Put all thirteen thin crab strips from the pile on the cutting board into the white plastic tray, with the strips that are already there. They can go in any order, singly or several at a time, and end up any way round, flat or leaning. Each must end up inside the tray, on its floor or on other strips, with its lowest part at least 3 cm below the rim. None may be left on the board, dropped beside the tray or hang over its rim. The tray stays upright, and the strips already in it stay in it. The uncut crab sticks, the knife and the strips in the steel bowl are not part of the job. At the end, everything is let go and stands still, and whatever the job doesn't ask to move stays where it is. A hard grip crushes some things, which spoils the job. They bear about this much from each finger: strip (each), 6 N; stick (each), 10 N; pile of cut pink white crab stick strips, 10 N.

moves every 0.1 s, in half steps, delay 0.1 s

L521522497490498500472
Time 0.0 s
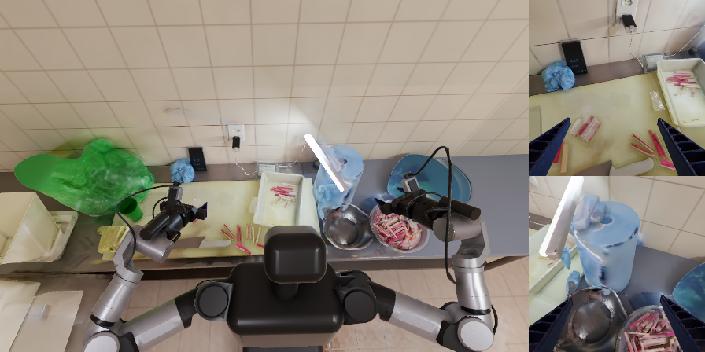C558 R610730372466557575591500541104e631713261 L429731367520556580597498477104e393704254

L541544494479494503472
L537538496483498505484
L537536496485500504500e486494552
L543546494481496503500e484494568
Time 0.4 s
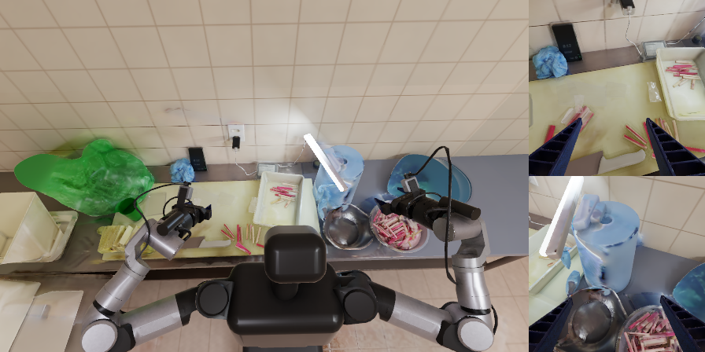C558 R610730372466557575591500541104e631713261 L436739366516567573598497482076e392700262

L548544493483498504500
L546546493483498504500
L548550493481496503500
L544548492481498503500
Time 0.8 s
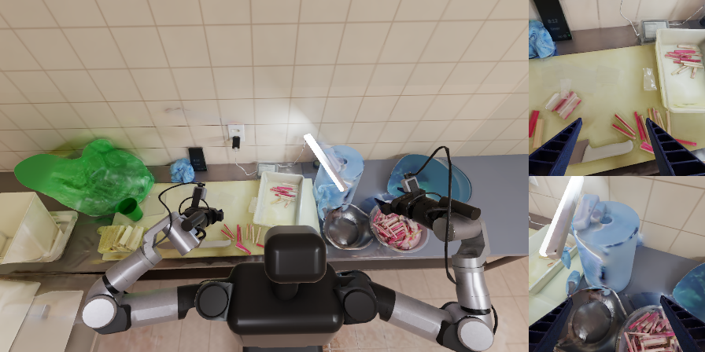C558 R610730372466557575591500541104e631713261 L446749365512576564599496486076e391697277

L543548494481498503500
L545550495481496505500
L541546494483496504500
L541548494481496503500
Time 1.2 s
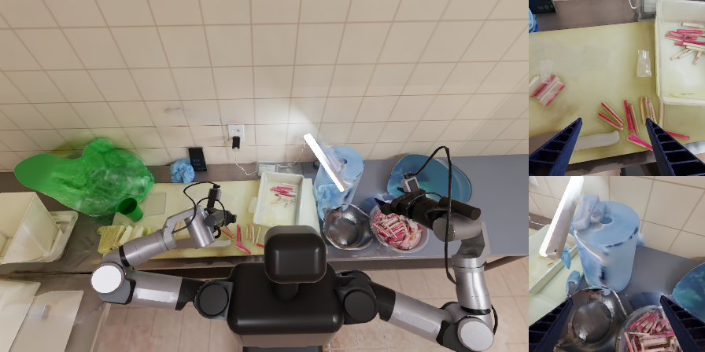C558 R610730372466557575591500541104e631713261 L455759363509584553599496489076e394694296

L543552494479496503500
L539548496481496503500e537488572
L537548496483496504500e542488569
L543550496481496503500
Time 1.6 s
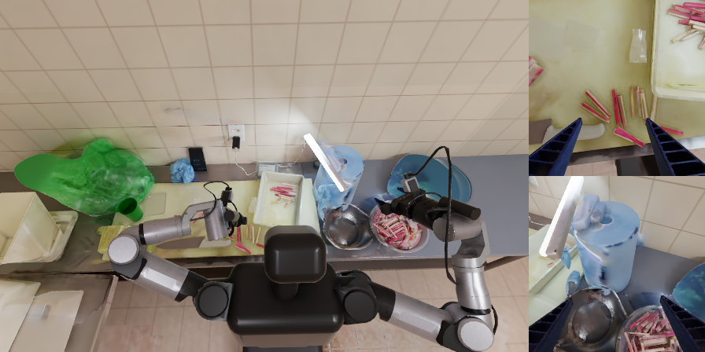C558 R610730372466557575591500541104e631713261 L464770362505591541600497493076e401693312

L541548496481496503500
L537550496481494503500
L537552496482494501500
L533550497484496502500
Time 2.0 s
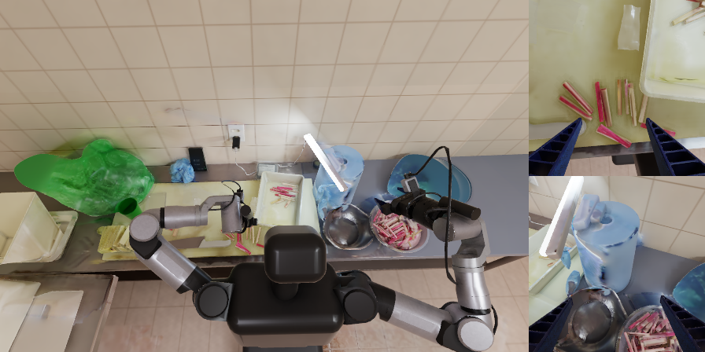C558 R610730372466557575591500541104e631713261 L472780361503596529600498496076e410694325

L518530499490498502500
L512526500492498501500
L512528500490496500500
L512528498490496502500
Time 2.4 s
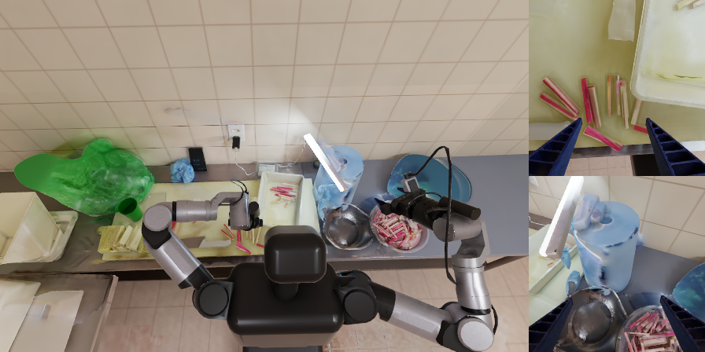C558 R610730372466557575591500541104e631713261 L476787361501598521600499498076e415697331

L510522500494498501500
L506520499494498501500
L506516501
L506512501496500501500
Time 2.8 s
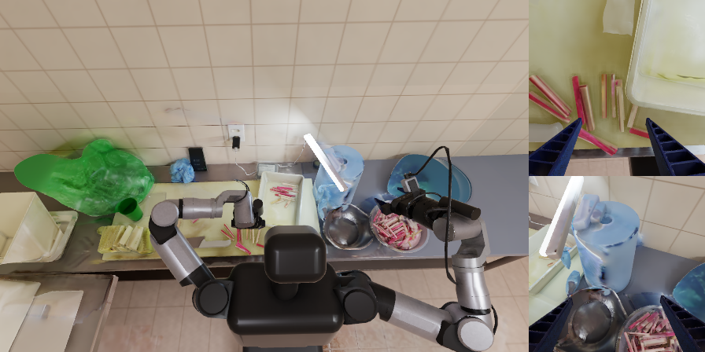C558 R610730372466557575591500541104e631713261 L478791361500599517600500500076e419699335

L504510501
L504510499496498499500
L504512499
L504512499496500501500
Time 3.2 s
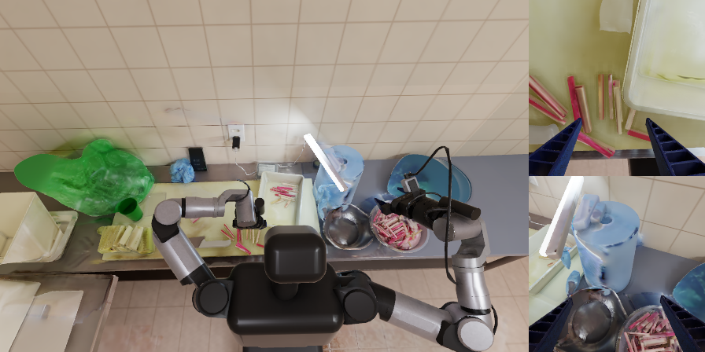C558 R610730372466557575591500541104e631713261 L479792361500599515600500500076e420701336

L502506500
hold
hold
hold
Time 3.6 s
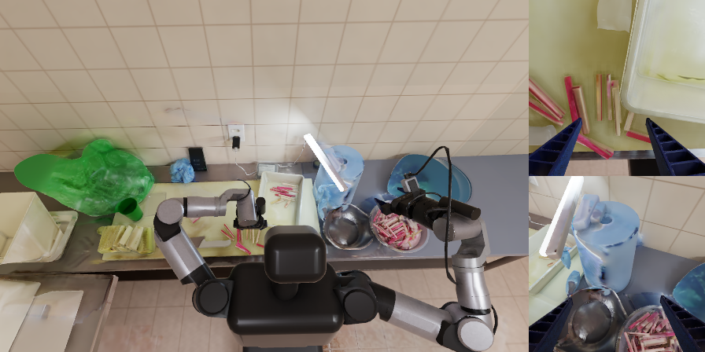C558 R610730372466557575591500541104e631713261 L479793361500599514600500500076e421701337

hold
L501504496
L503506492
L505506493
L505504497
L502506498
L502508498
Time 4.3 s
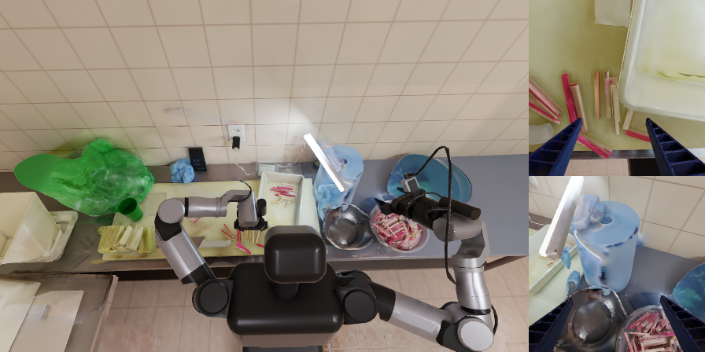C558 R610730372466557575591500541104e631713261 L480794360499599514600501500076e421702337

L500510498
L500508500
L502510500
L502510500
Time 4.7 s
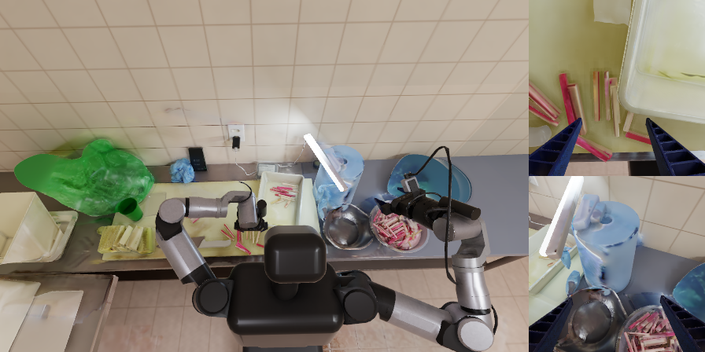C558 R610730372466557575591500541104e631713261 L480796360499599513600501500076e422702337

L500510502
L500508502
L502508502500502498500
L502508502
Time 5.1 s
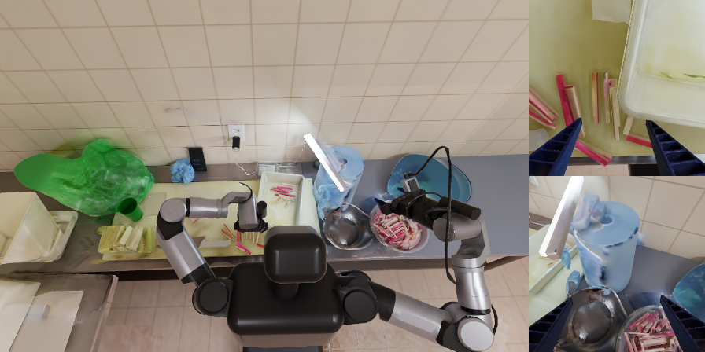C558 R610730372466557575591500541104e631713261 L480798360500599513600500499076e422703338

L500510502
L499508504
L500508502
L500510502
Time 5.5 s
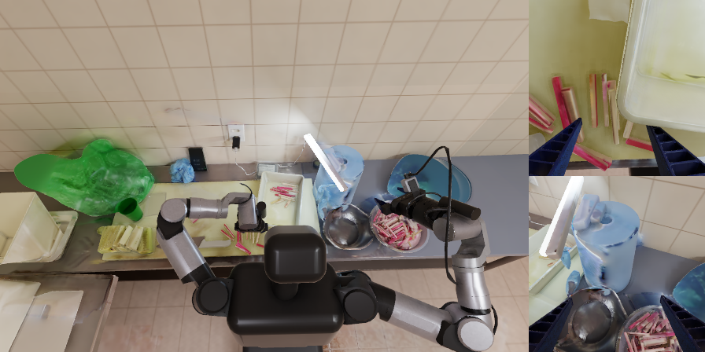C558 R610730372466557575591500541104e631713261 L480800360500599513600500499076e422704338

L502512502
L502508502
L500506502
L499508504502502500500
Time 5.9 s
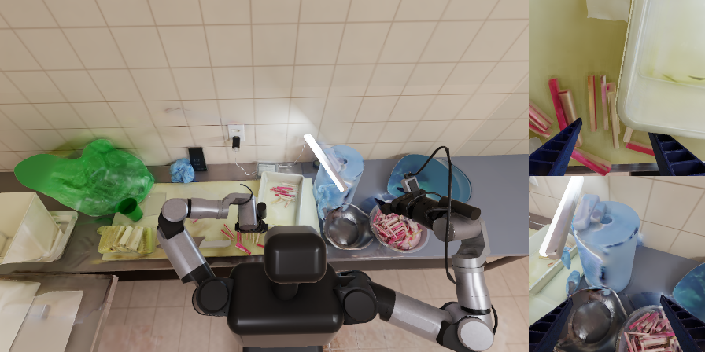C558 R610730372466557575591500541104e631713261 L480801360500599513600500499076e422705339

L499510504
L502508500
L502508502
L502510502
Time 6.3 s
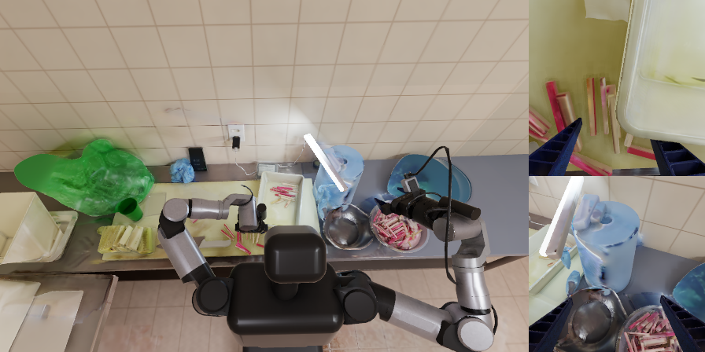C558 R610730372466557575591500541104e631713261 L480803360500599514600500498076e422706339

L500512502
L500508502
L500506502
L502506502
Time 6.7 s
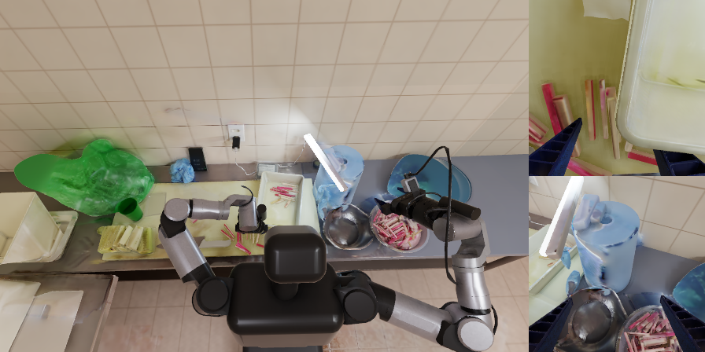C558 R610730372466557575591500541104e631713261 L480805361500599514600500498076e423707339

L502508502
L499508504
L500508502
L500500500
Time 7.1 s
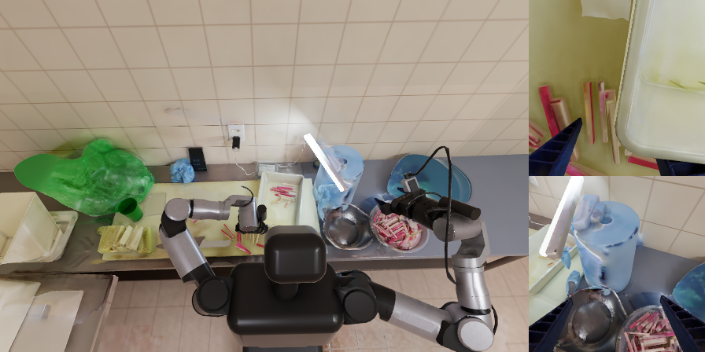C558 R610730372466557575591500541104e631713261 L480806361500599514600500498076e423708340

hold
L500498500
L500496500
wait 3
L500496502500500500460
L500496500500500500460
L500498502500500500469
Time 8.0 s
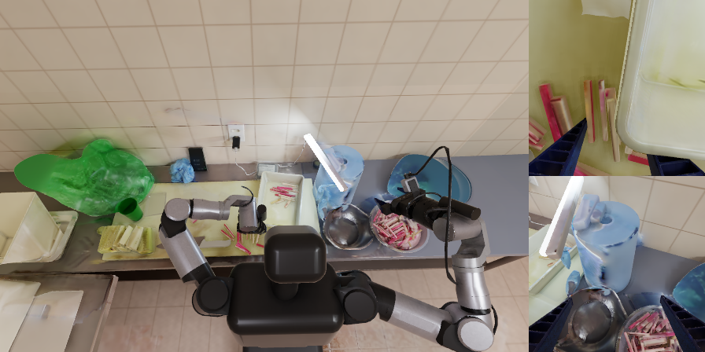C558 R610730372466557575591500541104e631713261 L480805360500599514600500498053e423708340

L500498502500500500488
hold
hold
hold
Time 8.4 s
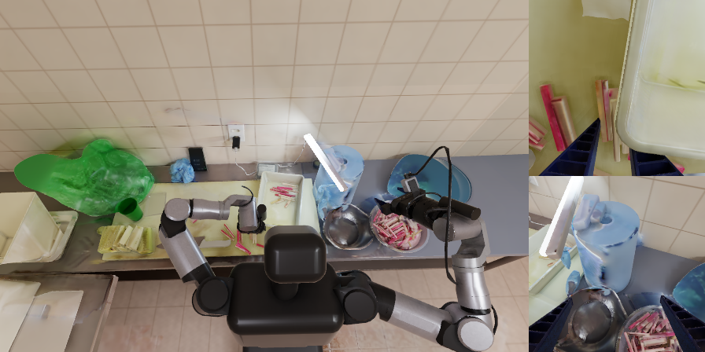C558 R610730372466557575591500541104e631713261 L480805361500599514600500498032e423707339

hold
L500500500500500500494
L500500500500500500494
hold
hold
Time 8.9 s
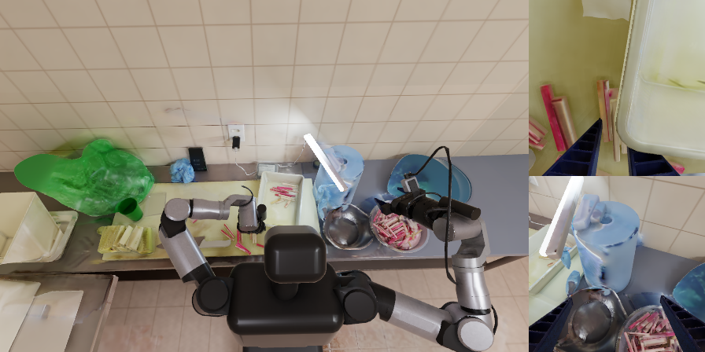C558 R610730372466557575591500541104e631713261 L480805361500599514600500498028e422707339

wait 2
L497490493
L492482485
L491460478
L489442476
